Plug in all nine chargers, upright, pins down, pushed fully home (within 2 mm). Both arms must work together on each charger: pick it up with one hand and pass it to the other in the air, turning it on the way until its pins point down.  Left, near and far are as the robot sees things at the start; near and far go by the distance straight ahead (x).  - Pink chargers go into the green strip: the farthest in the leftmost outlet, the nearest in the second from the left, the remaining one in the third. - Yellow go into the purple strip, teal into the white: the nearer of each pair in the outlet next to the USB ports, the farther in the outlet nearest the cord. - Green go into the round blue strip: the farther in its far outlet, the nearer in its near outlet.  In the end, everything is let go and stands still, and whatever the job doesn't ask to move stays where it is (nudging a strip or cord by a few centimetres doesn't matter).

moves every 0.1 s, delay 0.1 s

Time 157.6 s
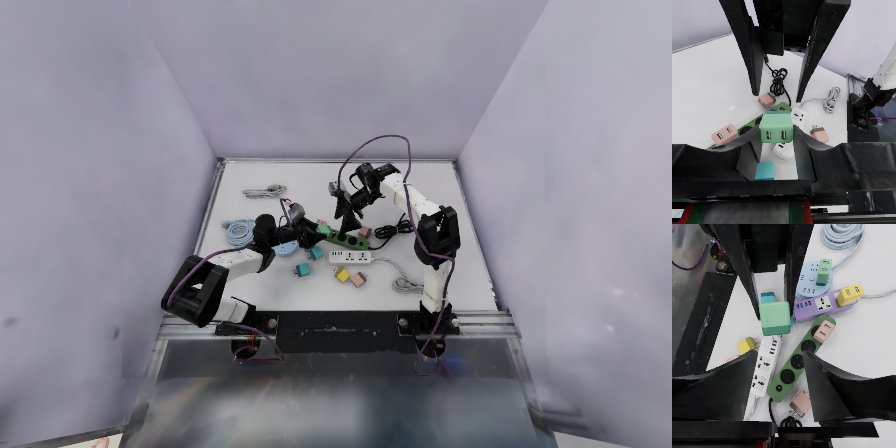C559 R503694370420552469476518595063 L489695364590512542544474414041

R530501510502509492500 L468517505482479518490
R526505509504511490500 L467518503482479519490
R525509508504513489500 L466518501482479519490
R524514511503515488500 L464517500482479519490
R523517515503516488500 L464515499483479519490
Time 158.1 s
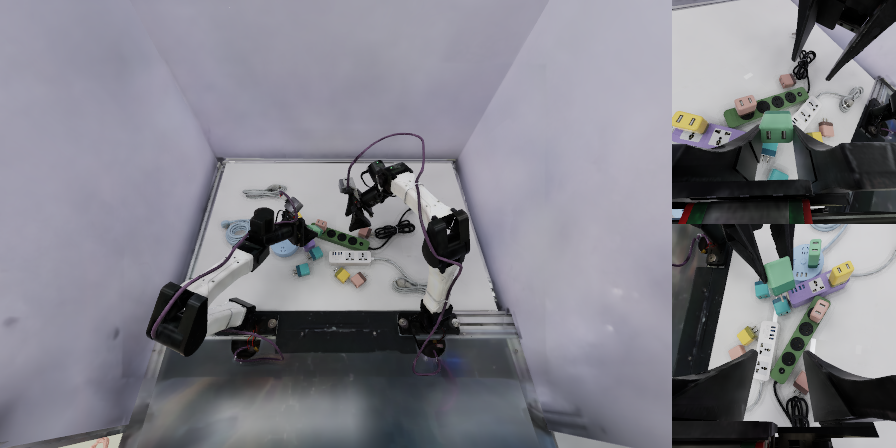C559 R511694371422558479487518598063 L479698365574538556567468433041

R523518517504516488500 L465513498484479519490
R523518517504516488500 L465512498484479519490
R524516518504517488500 L465510497484479518490
R524515518505517488500 L465509497484479517490
R525515518505517488500 L465510496483479517490
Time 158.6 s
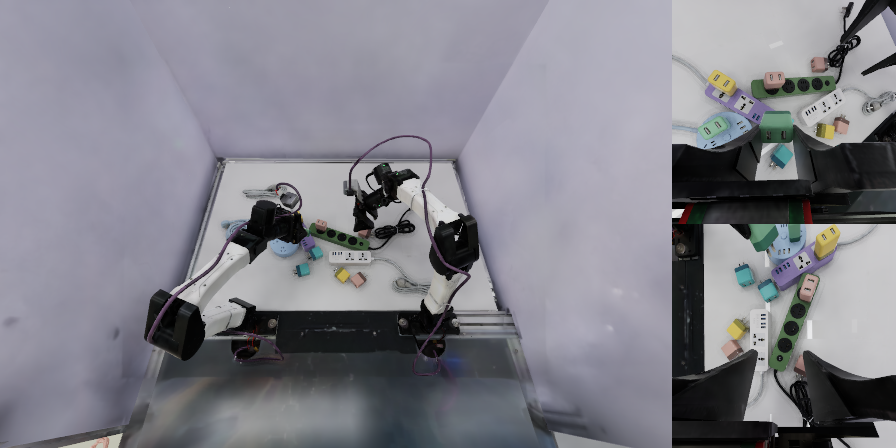C559 R517698374426567493504515599063 L469699366550561561586474456041

R525516518504517487500 L465513496482479518490
R525516518504518488500 L465514495481479518490
R525516519504518488500 L464513494482479518490
R525516517505518488500 L465512494483480517490
R525514518505517488500 L465510493484480517490
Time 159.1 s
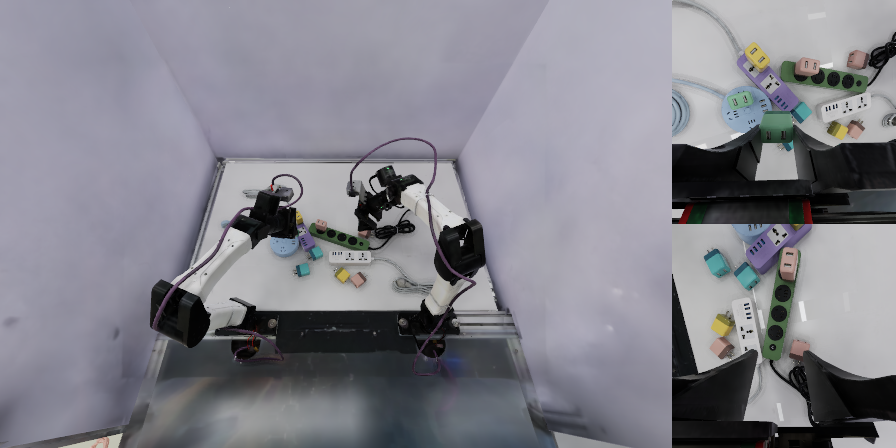C559 R522702377434575506521510597063 L459701366524580555597484481041

R524513517505516489500 L469509493485482515490
R523512517505516489500 L471507493487484514490
R522512516504515490500 L476510493490487511490
R522511515504514491500 L479513494493490509490
R518508513504511493500 L483518495495493507490
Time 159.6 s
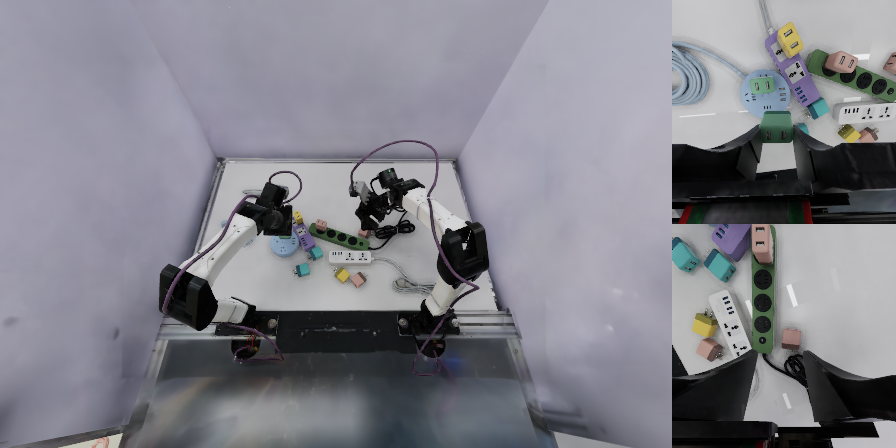C559 R527705380442580517534505594063 L454703365507589545600494497041

R515507510503508494500 L486522497497495506490
R512505509503506495500 L488526497498496505490
R511504508502505496500 L489529497498497504490
R510504507502505497500 L490527499499497504490
R510504507502504497500 L491520501500497503490
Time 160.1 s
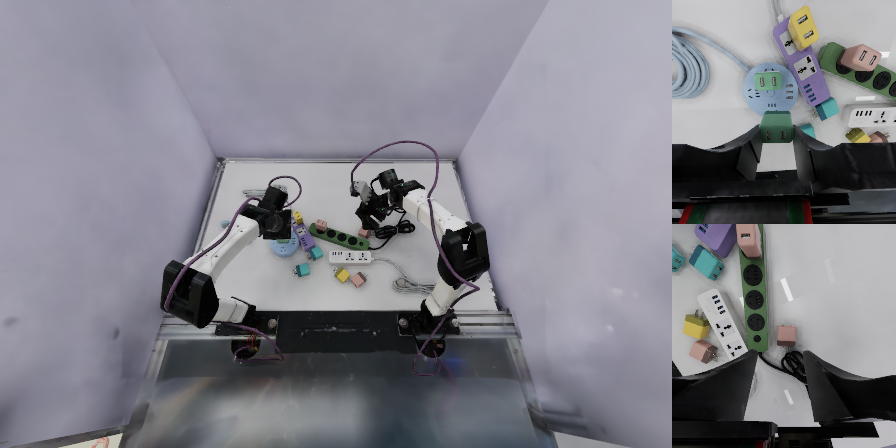C559 R528706381445581520538502593063 L452709364504590543600497499041

R509503506502504497500 L492517502501497503490
R506502504501503498500 L491516501501497503490
R503501502 L491518500500497503490
L491519499499497503490
L491519499499497503490
